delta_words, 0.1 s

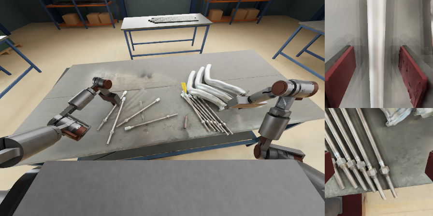R 459 563 410, 1 93 37, 100 -1 0, 84. L -441 749 594, 3 99 10, 96 0 -29, 40. Base. Head 0 54. Camera 766, -1 81 59, 100 2 0

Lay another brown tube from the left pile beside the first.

R right 0 L right 0 tipaway 0 close 8 B500500500 E500499
